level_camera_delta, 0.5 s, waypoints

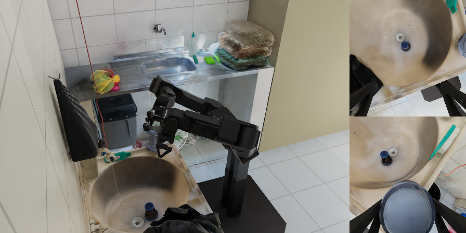R -110 973 1276, -32 80 -51, -84 2 55, 68. L -56 870 1030, -29 96 2, 6 0 100, 99. Base. Camera 1097, 0 56 83, 100 0 0

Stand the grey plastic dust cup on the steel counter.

R460490600500524500459 L500498500500500500500 B500500499
